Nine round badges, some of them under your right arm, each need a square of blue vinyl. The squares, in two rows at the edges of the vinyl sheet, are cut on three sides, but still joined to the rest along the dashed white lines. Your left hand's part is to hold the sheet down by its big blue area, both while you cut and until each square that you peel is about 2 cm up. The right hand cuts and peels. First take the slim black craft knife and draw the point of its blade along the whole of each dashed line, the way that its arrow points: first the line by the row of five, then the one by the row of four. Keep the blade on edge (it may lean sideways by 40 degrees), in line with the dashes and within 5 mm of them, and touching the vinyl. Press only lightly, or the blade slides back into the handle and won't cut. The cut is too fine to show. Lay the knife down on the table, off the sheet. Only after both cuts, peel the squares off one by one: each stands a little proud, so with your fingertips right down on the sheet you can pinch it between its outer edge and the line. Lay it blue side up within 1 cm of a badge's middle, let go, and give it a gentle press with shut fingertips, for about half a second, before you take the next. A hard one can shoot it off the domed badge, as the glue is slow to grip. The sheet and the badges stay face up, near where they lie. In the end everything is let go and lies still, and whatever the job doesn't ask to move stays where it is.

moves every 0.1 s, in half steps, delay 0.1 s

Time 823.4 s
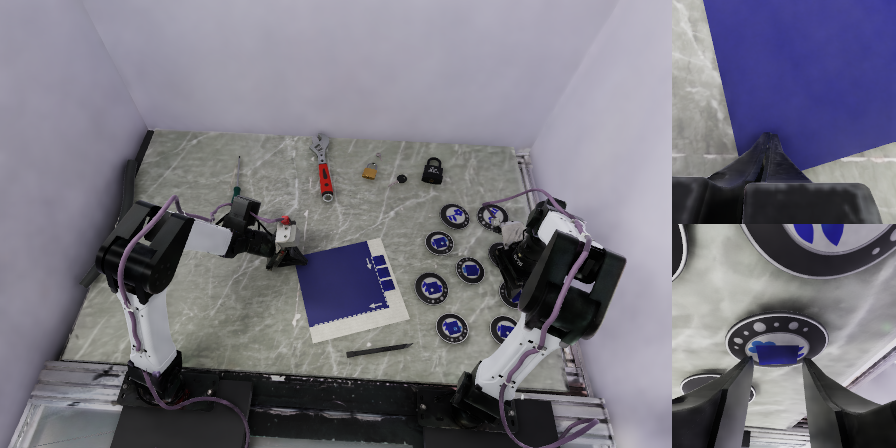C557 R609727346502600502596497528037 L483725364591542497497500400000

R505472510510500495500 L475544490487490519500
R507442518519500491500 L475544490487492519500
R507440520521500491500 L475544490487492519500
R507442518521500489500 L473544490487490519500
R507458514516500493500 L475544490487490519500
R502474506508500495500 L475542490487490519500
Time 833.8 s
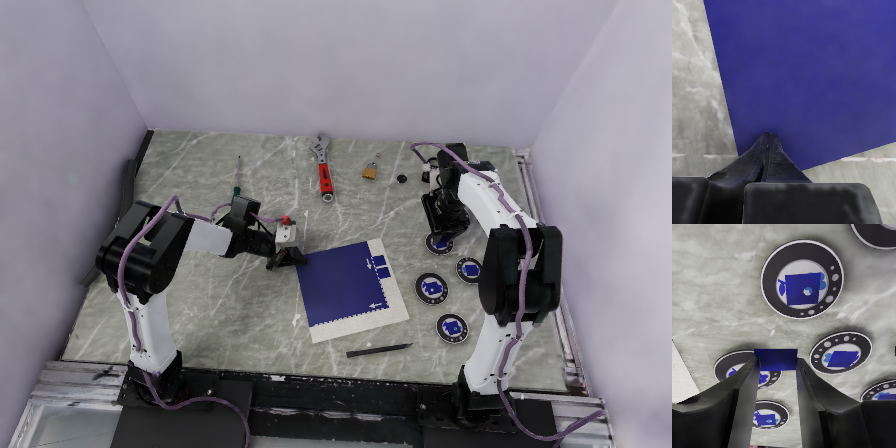C557 R570713375501598519598495520028 L483725364591542497497500400000

R659522507487486491490 L477542488487492517500
R658524499485486491490 L477542488487492517500
R642530488485486493490 L477542488487492517500
R625532482484486495490 L477542488487492517500
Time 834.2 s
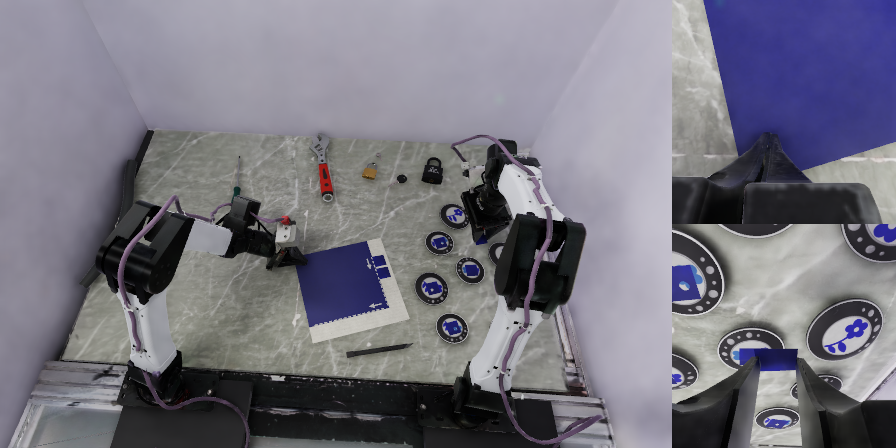C557 R592714377505599515598492521028 L483725364591542497497500400000

R593536480484488499490 L477542488487492517500
R569536481484488499490 L477542488487492517500
R541534485486490501490 L477542488487492517500
R523532486488490501490 L477542488487492517500
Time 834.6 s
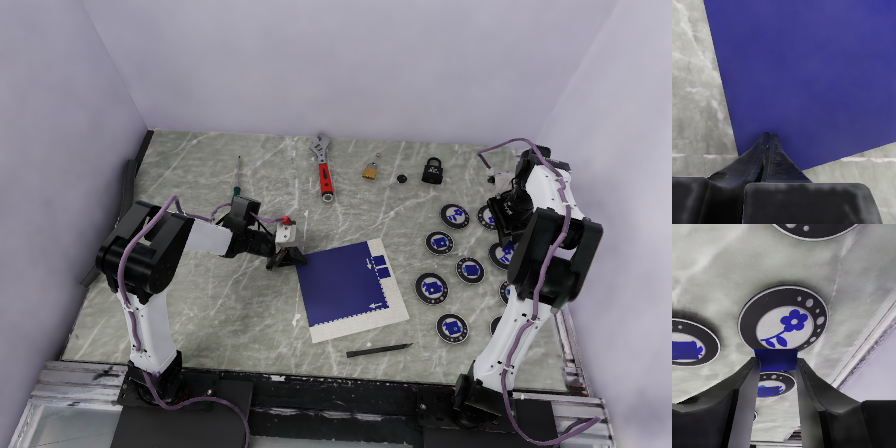C557 R606718375505599510597493523028 L483725364591542497497500400000

R513524491492492501490 L477542488487492517500
R510518493494494500490 L477542488487492517500
R510514493494496500490 L477542488487492517500
R510514493494498500490 L477542488487492517500
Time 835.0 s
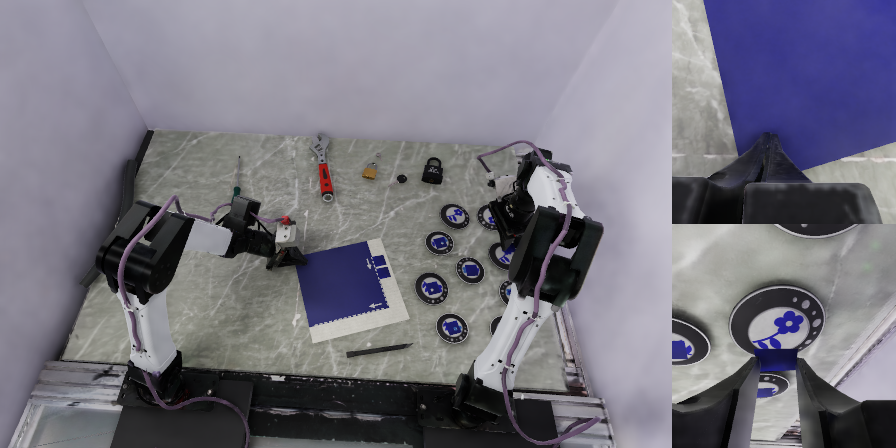C557 R607720374504600508596494526028 L483725364591542497497500400000

R510514493 L477542488487492517500
R510516493 L477542488487492517500
R508514493 L477542488487492517500
R506508496 L477542488487492517500
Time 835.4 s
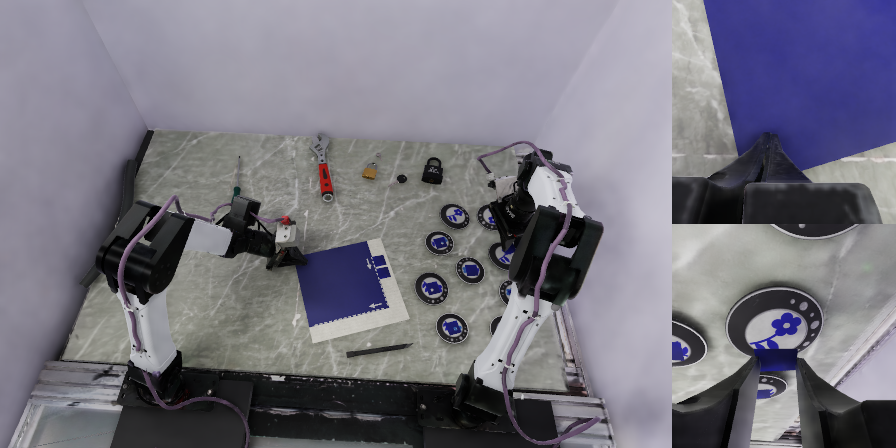C557 R608721374504600507596495526028 L483725364591542497497500400000

L477542488487492517500
L477542488487492517500
L477542488487492517500
L477542488487492517500
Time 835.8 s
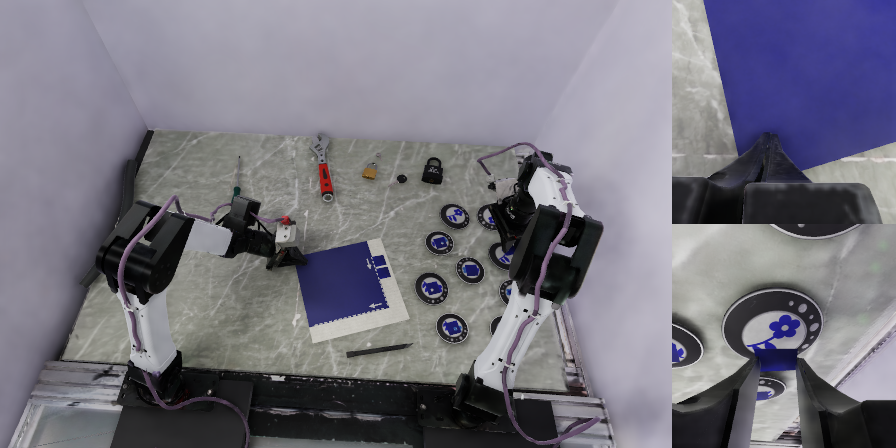C557 R608722374504600506596495527028 L483725364591542497497500400000

R498510500 L477542488487492517500
R498520500498498500490 L477542488487492517500
R496526498494498502490 L477542488487492517500
R494534494492500503490 L477542488487492517500
R494532494492500503490 L477542488487492517500
R496524496 L477542488487492517500
R496514498 L477542488487492517500
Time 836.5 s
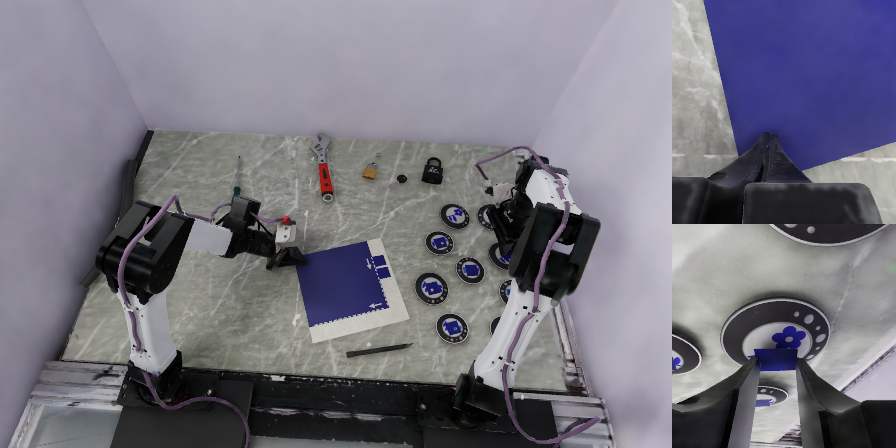C557 R608726373502600502596497527028 L483725364591542497497500400000

R496508500 L477542488487492517500
R496508500498500500514 L477542488487492517500
R496508500498500500510 L477542488487492517500
R496508500498500500509 L477542488487492517500
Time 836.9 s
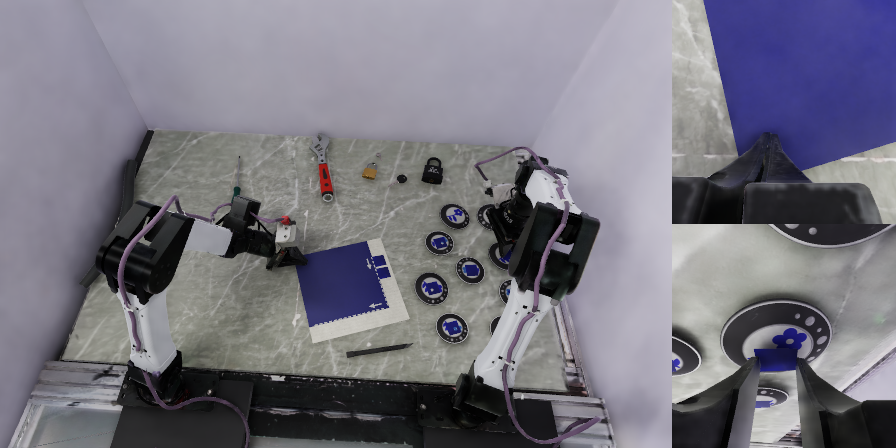C557 R608726372502600502596498527033 L483725364591542497497500400000

R496506502 L477542488487492517500
R496504502 L477542488487492517500
L477542488487492517500
R501468508510500495500 L477542488487492517500
R505434516520500493500 L477542488487492517500
R505432516520500493500 L477542488487492517500
R505432516520500493500 L477542488487492517500
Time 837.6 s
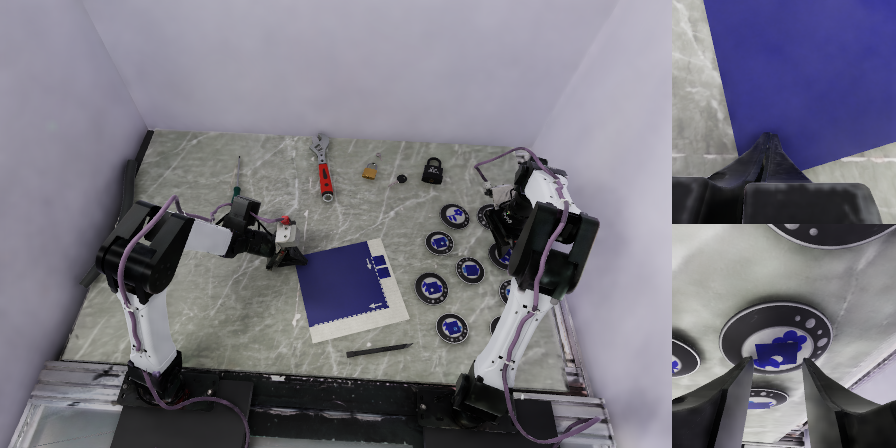C557 R608725373503600503596497527037 L483725364591542497497500400000

R503442512518500495500 L477542488487492517500
R503456510514502495500 L477542488487492517500
R500490502504500500462 L477542488487492517500
R498518496496500502462 L477542488487492517500
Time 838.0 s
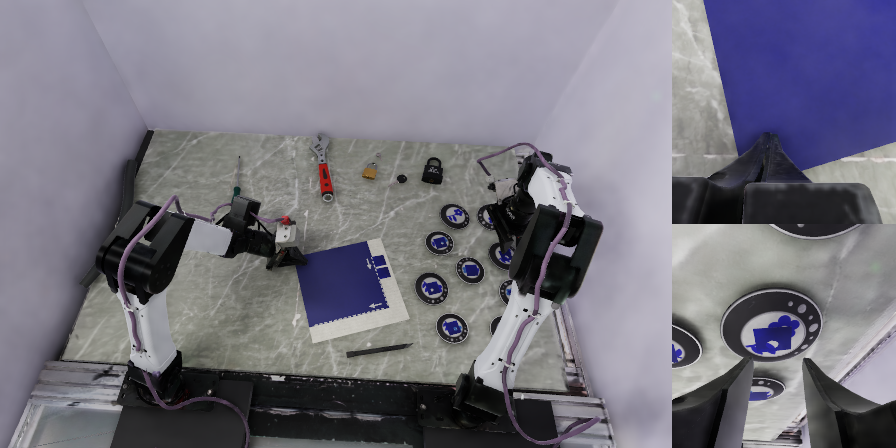C557 R609722373504600506596495527030 L483725364591542497497500400000

R498524496494500502477 L477542488487492517500
R496528494494500502500 L477542488487492517500
R496526494494500502500 L477542488487492517500
R498516496 L477542488487492517500
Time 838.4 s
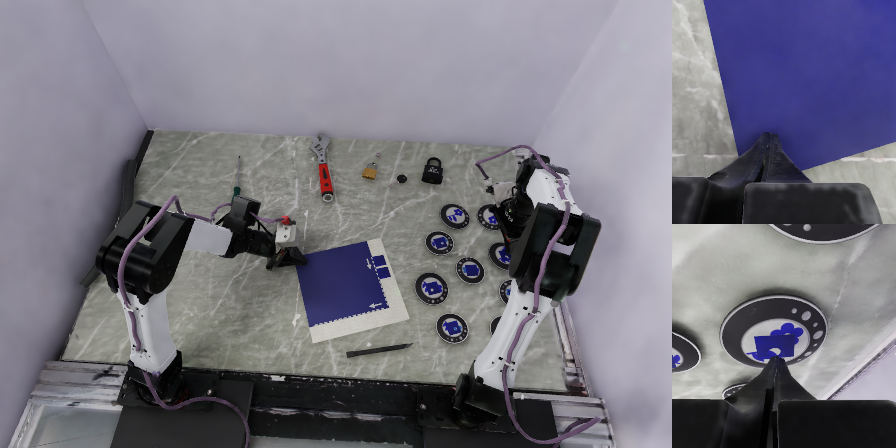C557 R608725373503600503596497527000 L483725364591542497497500400000

R498512498498500502500 L477542488487492517500
R498514498 L477542488487492517500
R498516496496500502500 L477542488487492517500
R498516496 L477542488487492517500
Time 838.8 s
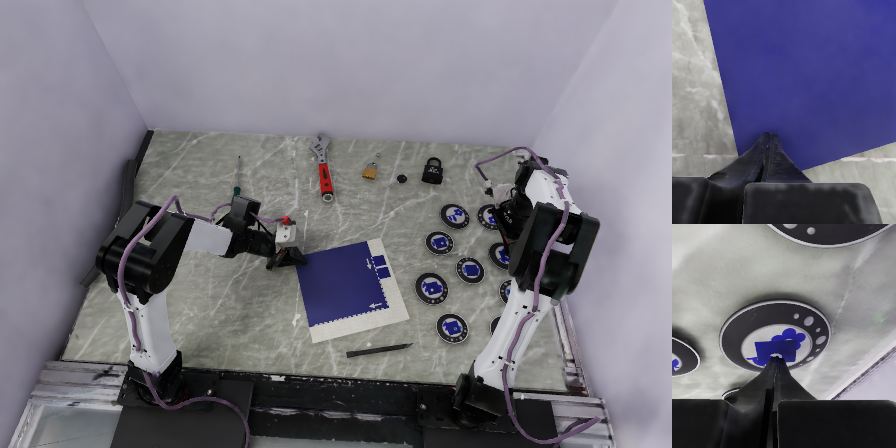C557 R608727372502600501596498527000 L483725364591542497497500400000

R498510498 L477542488487492517500
R498506498 L477542488487492517500
R496506498 L477542488487492517500
R498506500 L477542488487492517500
R498506498 L477542488487492517500
R498506498 L477542488487492517500
R498506498 L477542488487492517500
R498506498 L477542488487492517500
R498506498 L477542488487492517500
R498506498 L477542488487492517500
R500506498 L477542488487492517500
R500506498 L477542488487492517500
R502476504506500498500 L477542488487492517500
R503446512516500495500 L477542488487492517500
R505434514518500493500 L477542488487492517500
R505424516522500493500 L477542488487492517500
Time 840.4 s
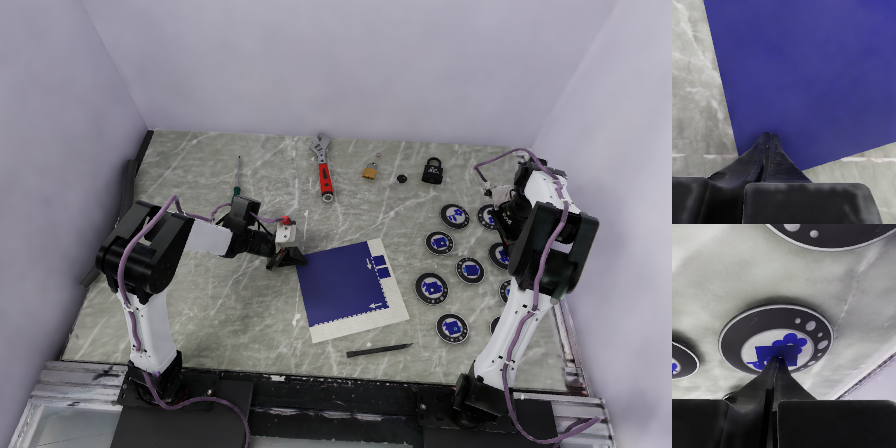C557 R608727372502600502596497527000 L483725364591542497497500400000

R468416526524500492500 L477542488487492517500
R428414533524500494500 L477542488487492517500
R380426532520500499500 L477542488487492517500
R350438530518502503500 L477542488487492517500
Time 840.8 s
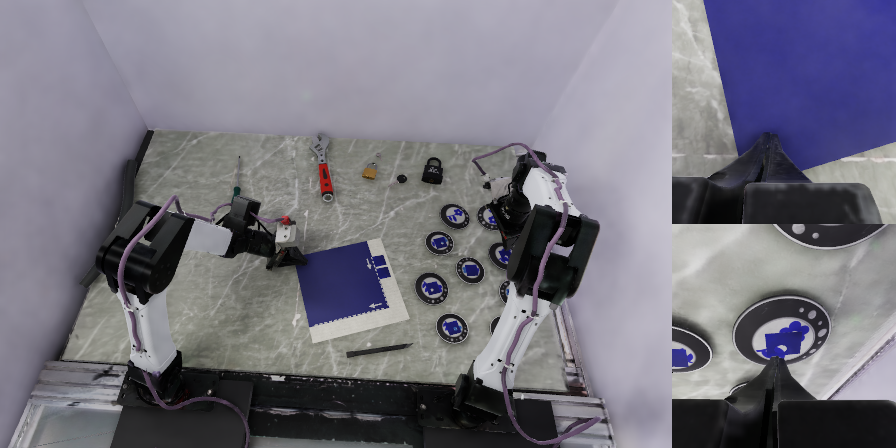C557 R601720376505599509595493530000 L483725364591542497497500400000

R341454517514506505540 L477542488487492517500
R346460506513512507540 L477542488487492517500
R349464496513514507533 L477542488487492517500
R349466490513514509500 L477542488487492517500
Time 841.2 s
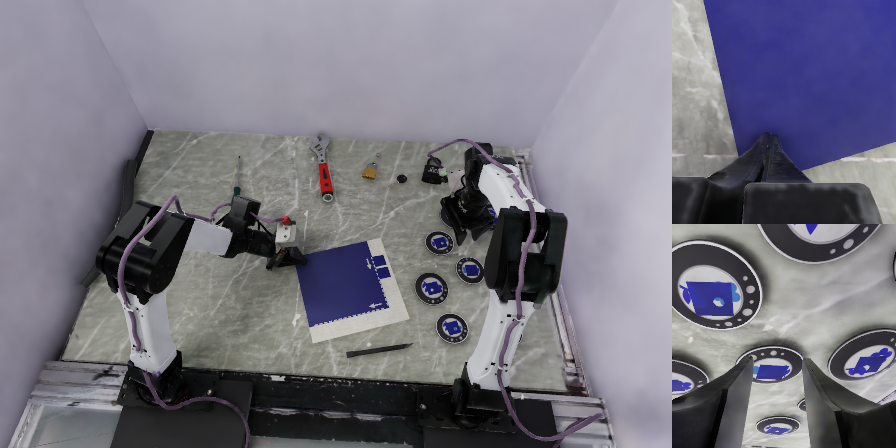C557 R575720377503599510594494533039 L483725364591542497497500400000

R350468480511514509500 L477542488487492517500
R350472474509514509500 L477542488487492517500
R353480464507514510500 L477542488487492517500
R357488454505514510500 L477542488487492517500
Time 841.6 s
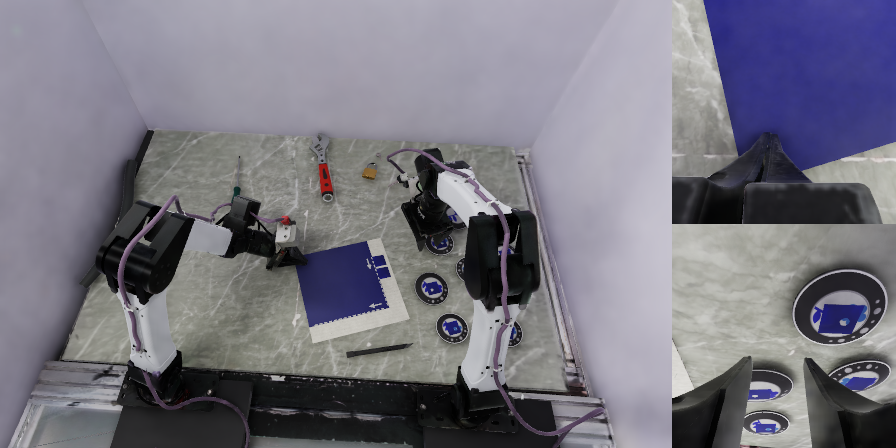C557 R551722373501600510594496533039 L483725364591542497497500400000

R376494450501514508500 L477542488487492517500
R395498453500516506500 L477542488487492517500
R427500465498516504500 L477542488487492517500
R452508471496516502500 L477542488487492517500
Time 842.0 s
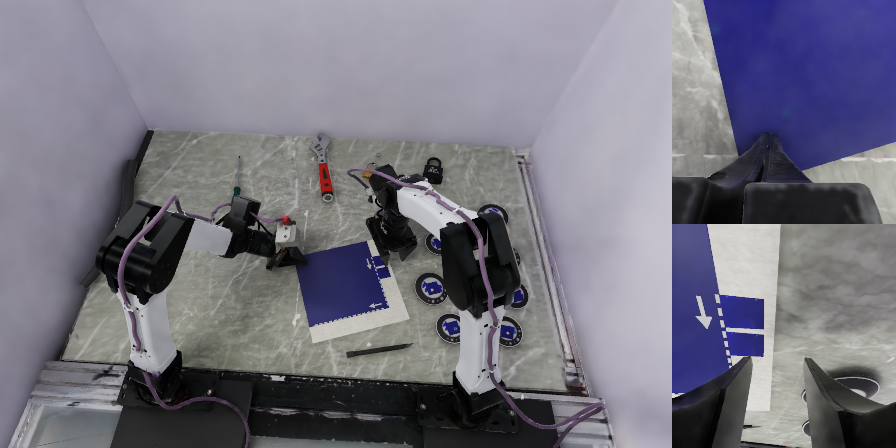C557 R533725364500600507594498533039 L483725364591542497497500400000

R477508484496514500500 L477542488487492517500
R489512489494510500500 L477542488487492517500
R495508492494508500500 L477542488487492517500
R498502494496506500500 L477542488487492517500
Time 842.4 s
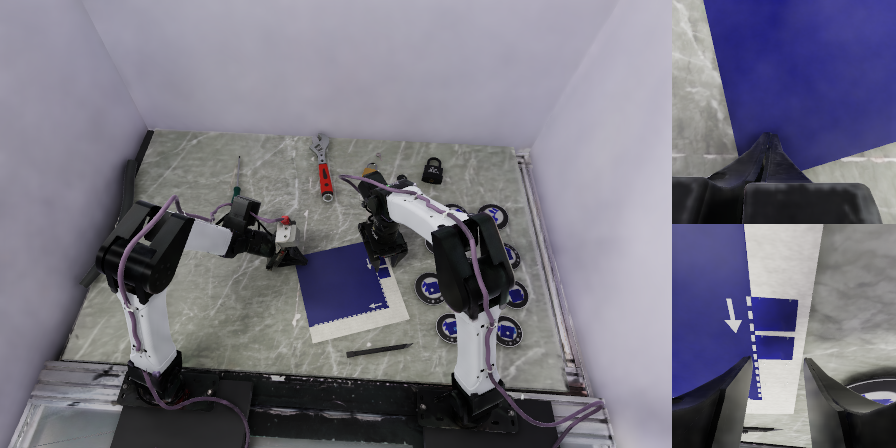C557 R531727362500600506596498529039 L483725364591542497497500400000

R498496494 L477542488487492517500
R496492496 L477542488487492517500
R498492496 L477542488487492517500
R498492496 L477542488487492517500
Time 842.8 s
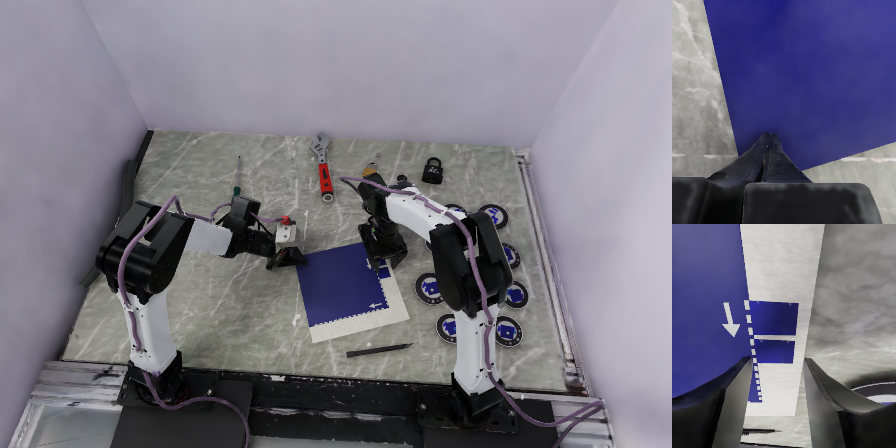C557 R531728362501600505596498528039 L483725364591542497497500400000

R498492496 L477542488487492517500
R498492496 L477542488487492517500
R498492496 L477542488487492517500
R500492498 L477542488487492517500
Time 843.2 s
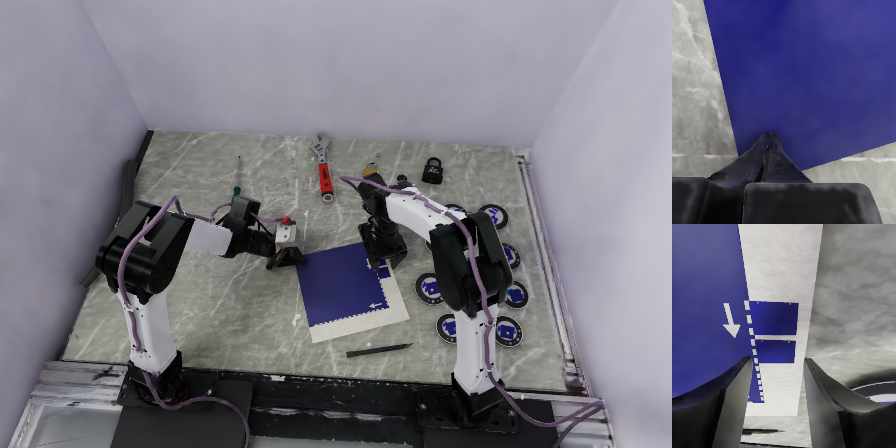C557 R531728362501600505596498527039 L483725364591542497497500400000

R498492498 L477542488487492517500
R498492500 L477542488487492517500
R498494500 L477542488487492517500
R498494502 L477542488487492517500
R498494502 L477542488487492517500
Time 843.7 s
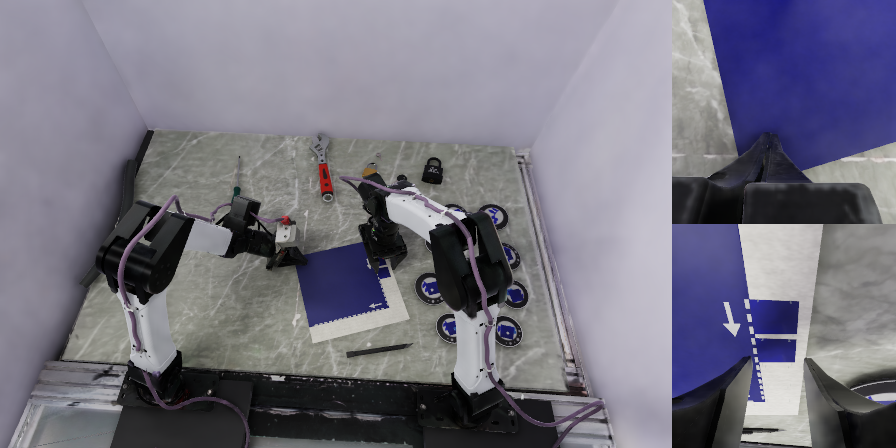C557 R531728361500600504596499527039 L483725364591542497497500400000

R498494502 L477542488487492517500
R498494504 L477542488487492517500
R498494504 L477542488487492517500
R498494504 L477542488487492517500
R498494504 L477542488487492517500
R498494504 L477542488487492517500
R498494504 L477542488487492517500
R498494504 L477542488487492517500
R498494504 L477542488487492517500
R498496504 L477542488487492517500
L477542488487492517500
L477542488487492517500
L477542488487492517500
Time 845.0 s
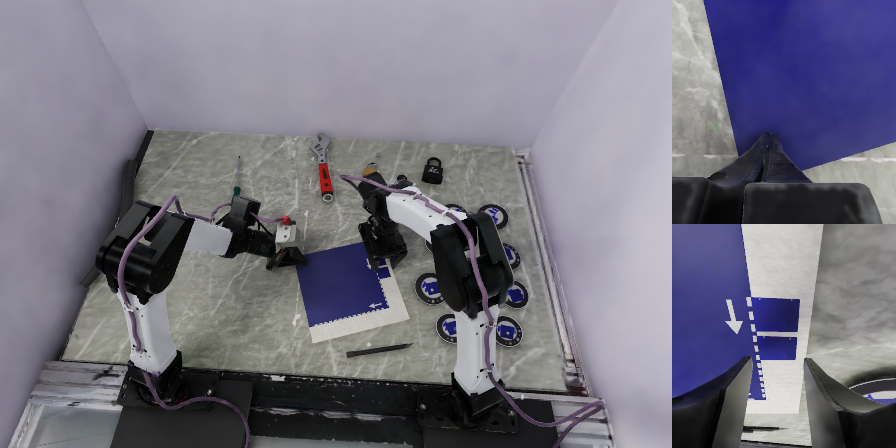C557 R530727362500600505596499526039 L483725364591542497497500400000

L477542488487492517500
L477542488487492517500
R502514496496500498500 L477542488487492517500
R503526492492498497500 L477542488487492517500
R503538486490498495500 L477542488487492517500
R505550482485498493500 L477542488487492517500
R507560478481498491500 L477542488487492517500
R508570473477498490500 L477542488487492517500
R509560477481500491500 L477542488487492517500
R507544482485500493500 L477542488487492517500
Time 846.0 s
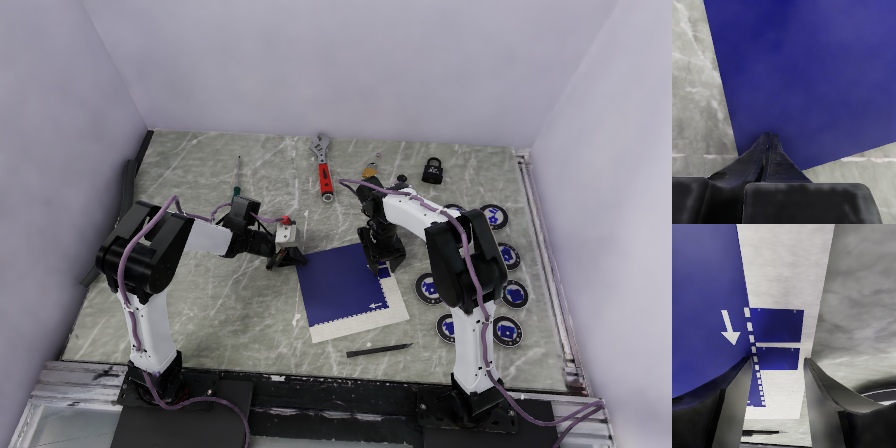C557 R530731360502600500596498527039 L483725364591542497497500400000

R509542479487500493460 L477542488487492517500
R507542480488498495460 L477542488487492517500
R509542481488498495473 L477542488487492517500
R509542481487498493473 L477542488487492517500
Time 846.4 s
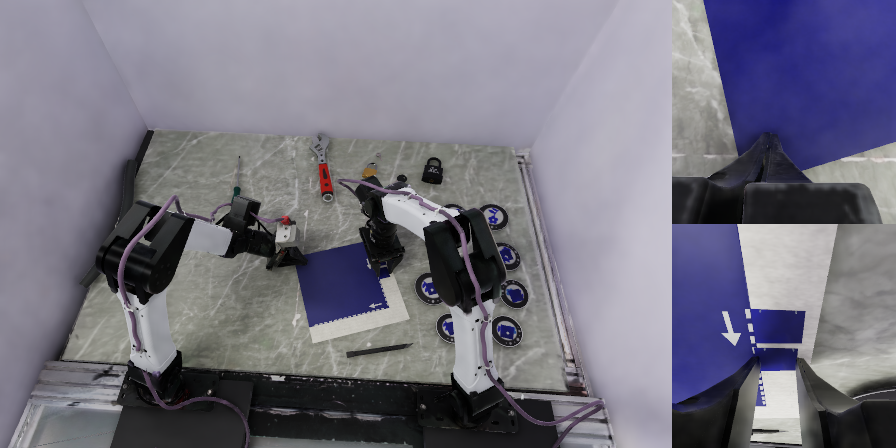C557 R530731360502600500596498527028 L483725364591542497497500400000

R509542479487500493473 L477542488487492517500
R503510492498500498490 L477542488487492517500
R498476502508500503490 L477542488487492517500
R497460508514500505490 L477542488487492517500
R495442512519498509490 L477542488487492517500
R515426543525500508490 L477542488487492517500
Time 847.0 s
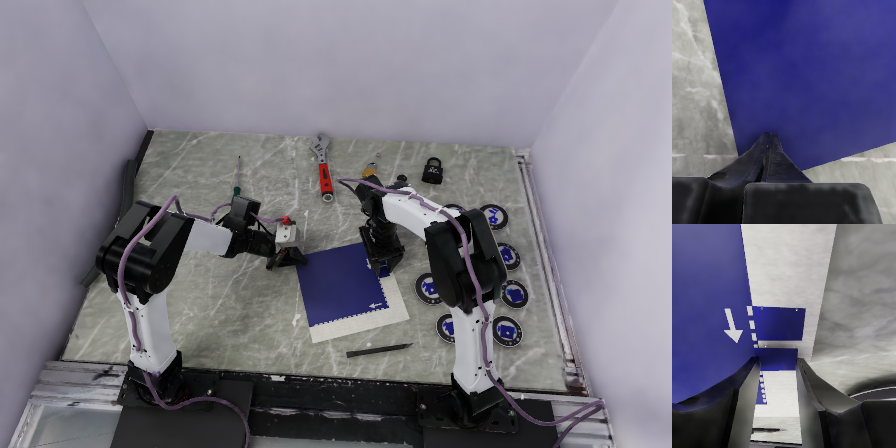C557 R530727361500600503596499527028 L483725364591542497497500400000

R537424570527500508490 L477542488487492517500
R573440599522500503490 L477542488487492517500
R607450623520500499490 L477542488487492517500
R630468622516498495490 L477542488487492517500
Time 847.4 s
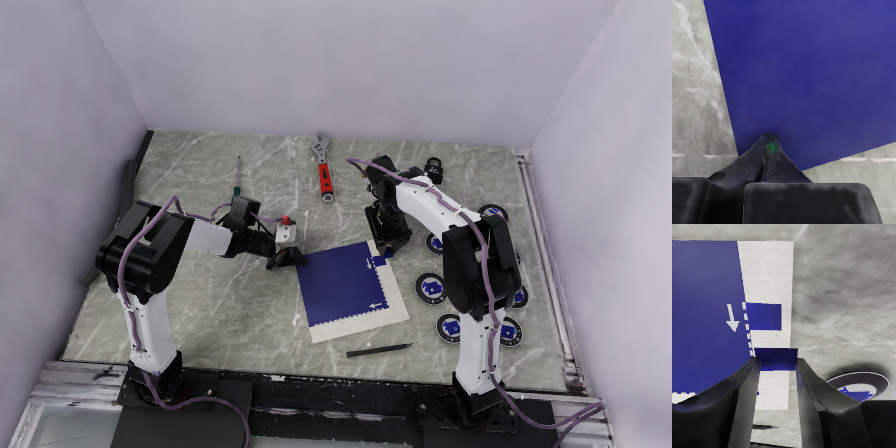C557 R536715375496598518597500525028 L483725364591542497497500400000

R642494609507496489490 L477542488487492517500
R648520584499492486490 L477542488487492517500
R653524574497492486490 L477542488487492517500
R661522563497492486490 L477542488487492517500
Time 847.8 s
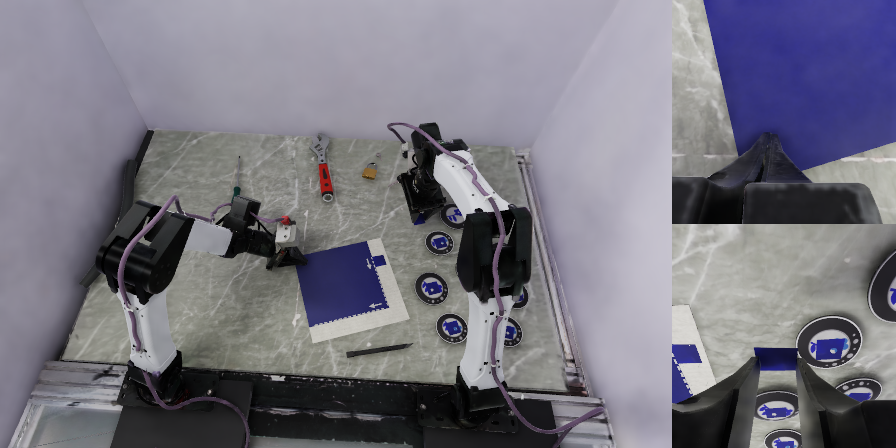C557 R555712391499597524597496522028 L483725364591542497497500400000

R666518559499492486490 L477542488487492517500
R670524549499492486490 L477542488487492517500
R671530537495492486490 L477542488487492517500
R656536522493492486490 L477542488487492517500
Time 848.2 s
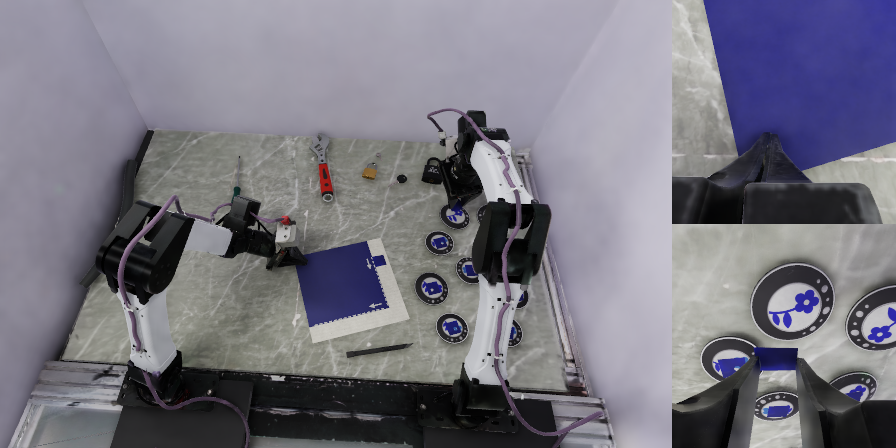C557 R580712401504596526597491521028 L483725364591542497497500400000

R641540513491492489490 L477542488487492517500
R608542499489492491490 L477542488487492517500
R584540496489492493490 L477542488487492517500
R554540492490492495490 L477542488487492517500
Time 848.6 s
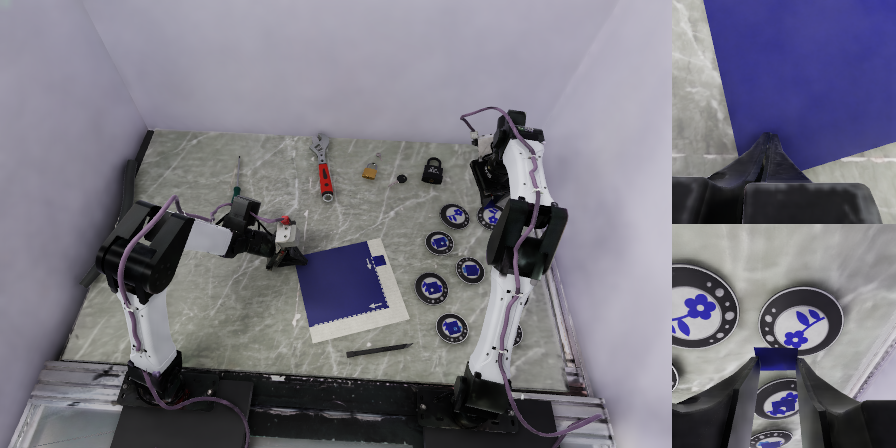C557 R602716404507597525597487522028 L483725364591542497497500400000

R536538494492494495490 L477542488487492517500
R522532495494496496490 L477542488487492517500
R518526497494496496490 L477542488487492517500
R516526497494498496490 L477542488487492517500
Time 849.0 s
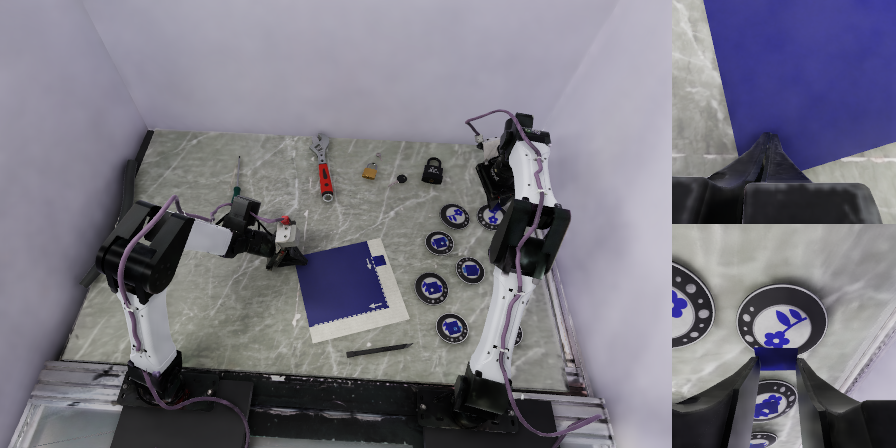C557 R604717403507597524596487524028 L483725364591542497497500400000

R516526497494498496490 L477542488487492517500
R516526497 L477542488487492517500
R516524497 L477542488487492517500
R514520497 L477542488487492517500
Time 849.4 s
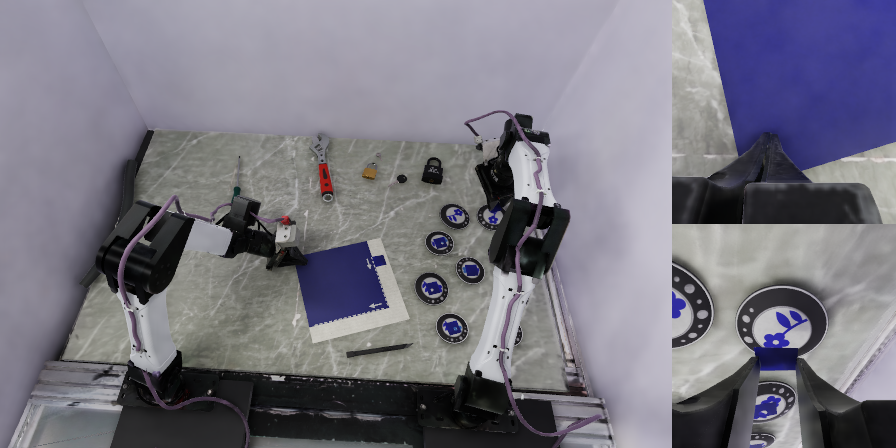C557 R604719403507597522596487526028 L483725364591542497497500400000

R514512497 L477542488487492517500
R510502499 L477542488487492517500
R504496502 L477542488487492517500
R500496504 L477542488487492517500
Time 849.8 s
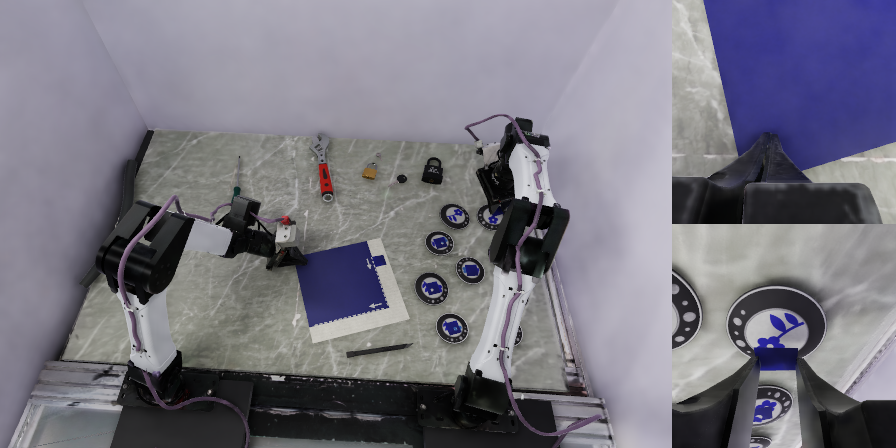C557 R606721402508598520596487526028 L483725364591542497497500400000

R498496504 L477542488487492517500
R498496504 L477542488487492517500
R498496504 L477542490487492517500
R498496504 L477542488487492517500
R498496504 L477542488487492517500
R498498504 L477542488487492517500
L477542488487492517500
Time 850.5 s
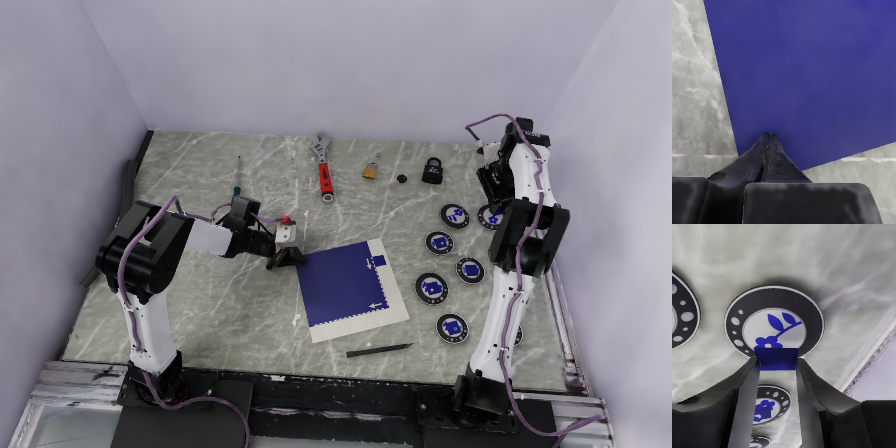C557 R606721403508597521596486526028 L483725364591542497497500400000

L477542488487492517500
R498508504 L477542488487492517500
R498518506 L477542488487492517500
R496526502498500502490 L477542488487492517500
R496534498 L477542488487492517500
R493540492492500505490 L477542488487492517500
R493542490490500503490 L477542488487492517500
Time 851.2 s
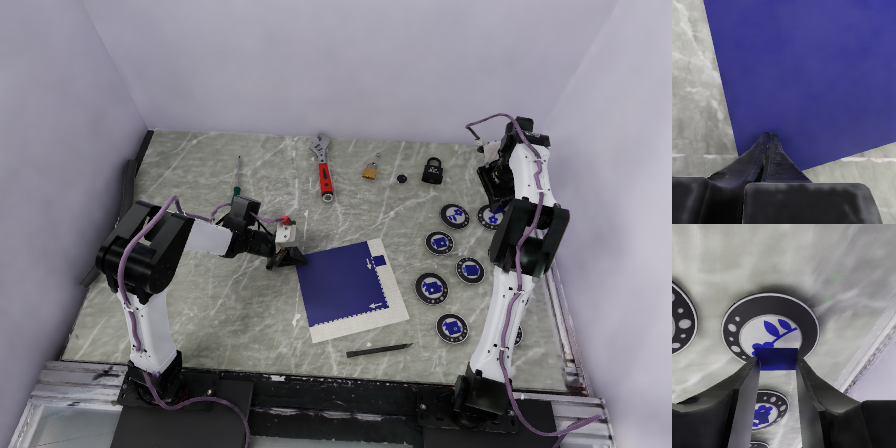C557 R607721404509597523596485525028 L483725364591542497497500400000

R493538486490500503490 L477542488487492517500
R495530488492500503490 L477542488487492517500
R495520490494500502490 L477542488487492517500
R493520490494500502490 L477542488487492517500
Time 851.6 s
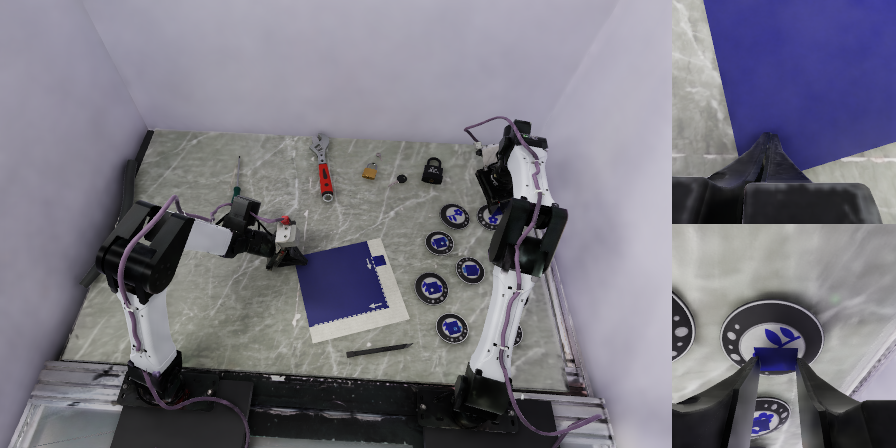C557 R607724404508597521596486526028 L483725364591542497497500400000

R493520490494500502490 L477542488487492517500
R495518490494500502490 L477542488487492517500
R495518490494500502490 L477542488487492517500
R497516490494500502490 L477542488487492517500
R497510492496500502514 L477542488487492517500
R498504494498500500510 L477542488487492517500
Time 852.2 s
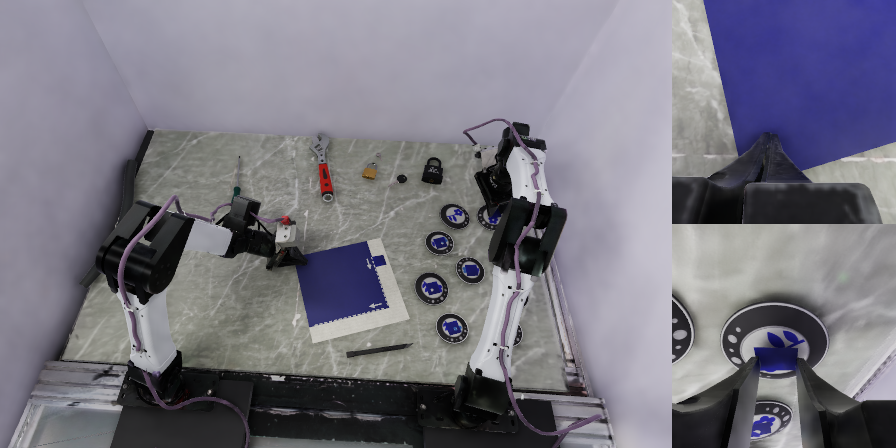C557 R606726403508598519596487526028 L483725364591542497497500400000

R498498496498500500509 L477542488487492517500
R498496500 L477542488487492517500
R500492504 L477542488487492517500
R502492502 L477542488487492517500
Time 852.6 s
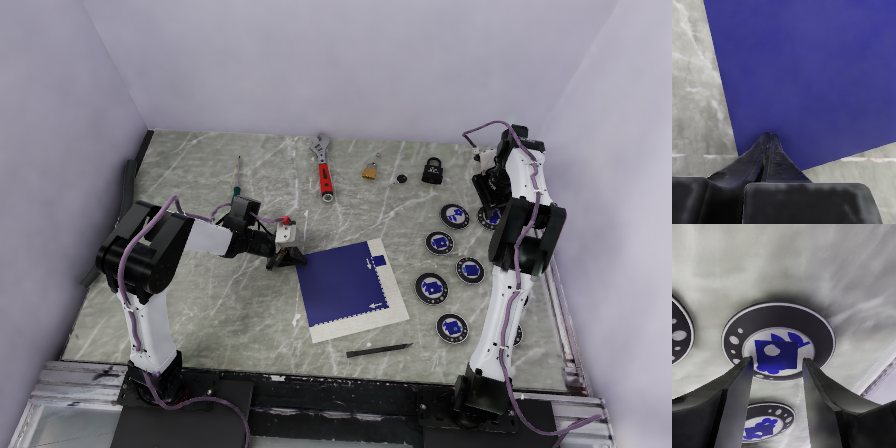C557 R606727402508598518596488526037 L483725364591542497497500400000

R503452510510502497500 L477542488487492517500
R505412516520502495500 L477542488487492517500
R505412518520500495500 L477542488487492517500
R505410516520500495500 L477542488487492517500
R505416516520500495500 L477542488487492517500
R503428514516500497500 L477542488487492517500
R500468506508500497462 L477542488487492517500
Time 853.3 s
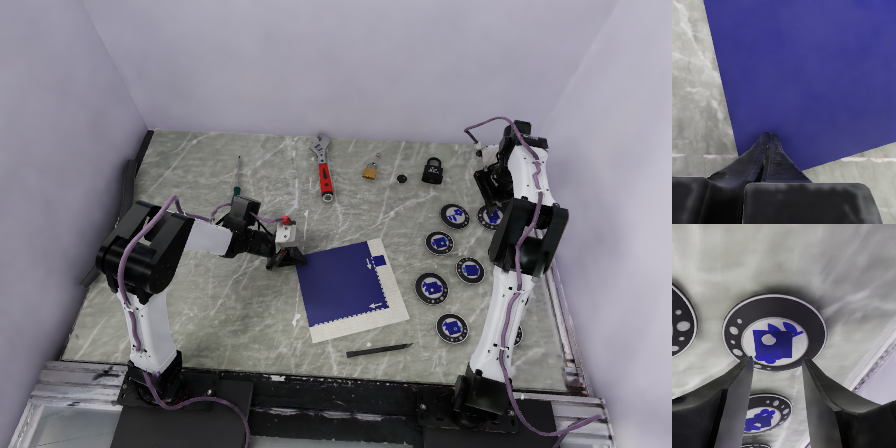C557 R606723403508597521596486526037 L483725364591542497497500400000

R500504502500500500462 L477542488487492517500
R498512500498500500477 L477542488487492517500
R500516498 L477542488487492517500
R500520498496500502500 L477542488487492517500
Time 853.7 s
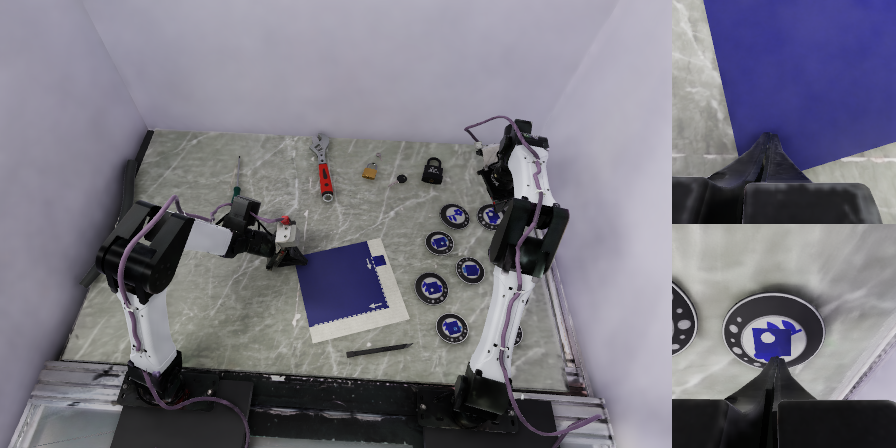C557 R606723403508597521596486526000 L483725364591542497497500400000

R500522498 L477542488487492517500
R500522498 L477542488487492517500
R498516498496500502500 L477542488487492517500
R498516498 L477542488487492517500
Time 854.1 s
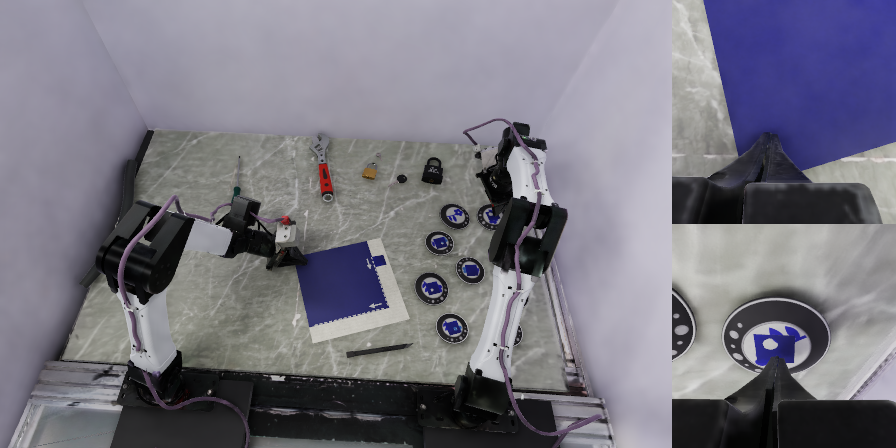C557 R606725402508598519596487526000 L483725364591542497497500400000

R498520498496500502500 L477542488487492517500
R498518498 L477542488487492517500
R498514498 L477542488487492517500
R498506500 L477542488487492517500
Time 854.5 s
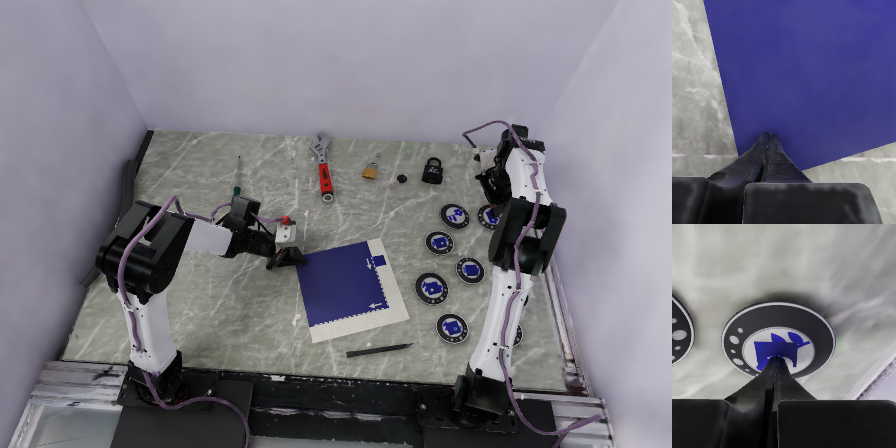C557 R606727402508598517596488526000 L483725364591542497497500400000

R498506500 L477542488487492517500
R498506500 L477542488487492517500
R498506500 L477542488487492517500
R498506500 L477542488487492517500
R498506500 L477542488487492517500
R498506500 L477542488487492517500
R498506500 L477542488487492517500
R498506500 L477542488487492517500
R498506500 L477542488487492517500
R498506500 L477542488487492517500
R498506500 L477542488487492517500
R498506500 L477542488487492517500
R501470508508500497500 L477542488487492517500
R503434514516500497500 L477542488487492517500
R503424514518500495500 L477542490487492517500
R505412516520500495500 L477542488487492517500
R459406517520500497500 L477542488487492517500
R417398516522500501500 L477542488487492517500
R368398507520500503500 L477542488487492517500
R334404499517500507500 L477542488487492517500
R325418490515502509540 L477542488487492517500
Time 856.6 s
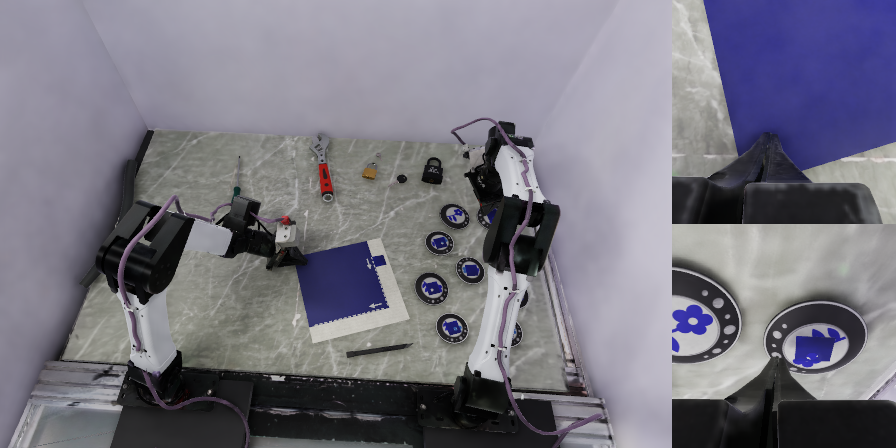C557 R590723402506598518595489529000 L483725364591542497497500400000

R334434479513508509540 L477542488487492517500
R347448458509510509533 L477542488487492517500
R352450452507512510500 L477542488487492517500
R358450443507512510500 L477542488487492517500
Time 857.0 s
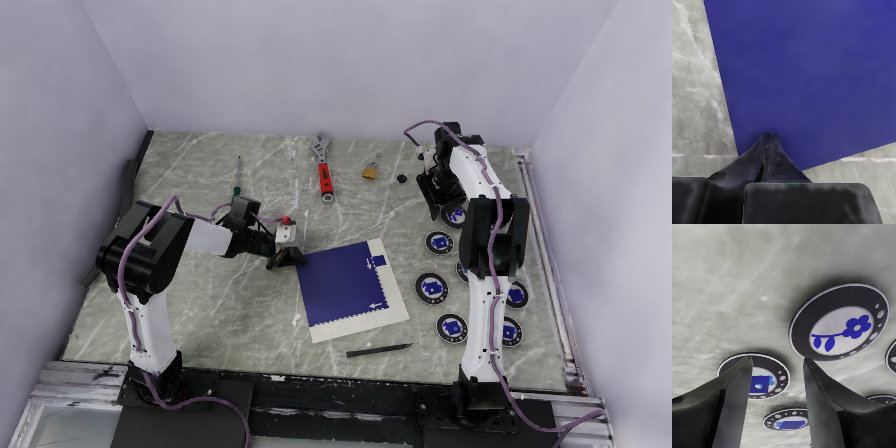C557 R563723395501599514594494532039 L483725364591542497497500400000

R360450439509514509500 L477542488487492517500
R365460425505512508500 L477542488487492517500
R366468417503512508500 L477542488487492517500
R388478419500512506500 L477542488487492517500
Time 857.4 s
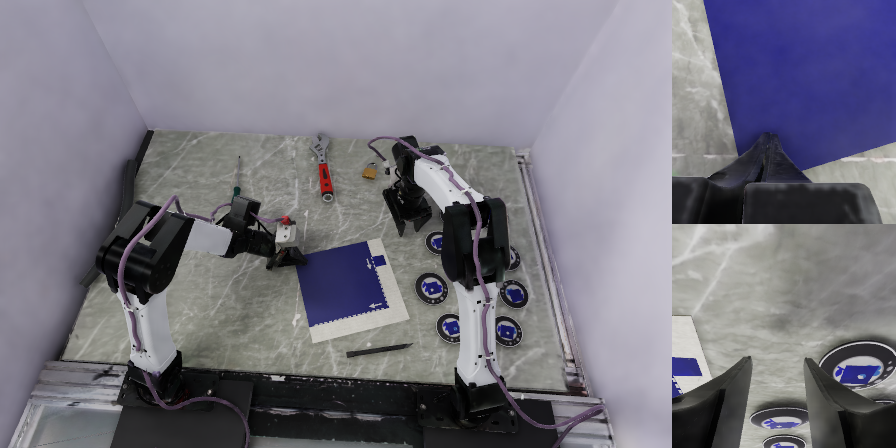C557 R541724382500600509595497532039 L483725364591542497497500400000

R409486424500514504500 L477542488487492517500
R440488444500514502500 L477542488487492517500
R463490460502514502500 L477542488487492517500
R483482483504512502500 L477542488487492517500
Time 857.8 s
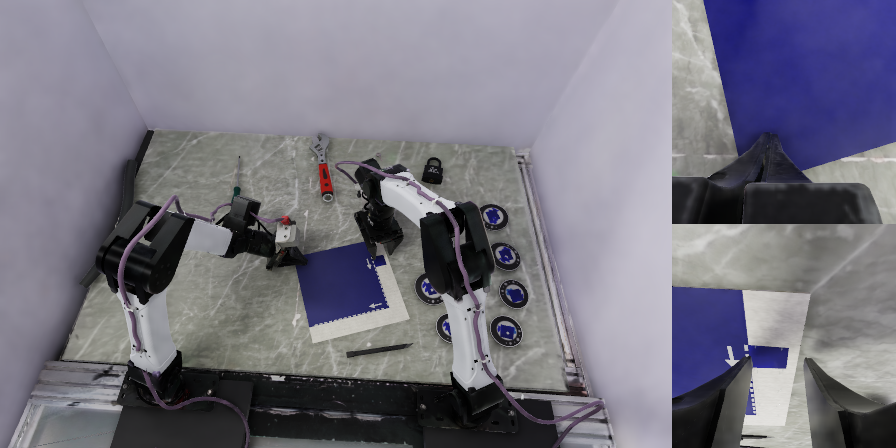C557 R529729371501600502595499532039 L483725364591542497497500400000

R493482492506510502500 L477542488487492517500
R498476498506506502500 L477542488487492517500
R500476500506506502500 L477542488487492517500
R502476500506504500500 L477542488487492517500
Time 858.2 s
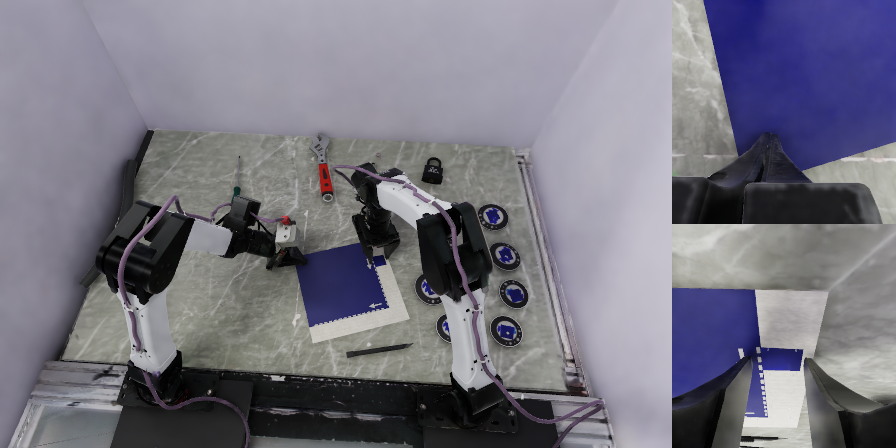C557 R527730369501600501596499529039 L483725364591542497497500400000

R502476498506504500500 L477542488487492517500
R502476498506504500500 L477542488487492517500
R504476500506504500500 L477542488487492517500
R504476500506504500500 L477542488487492517500
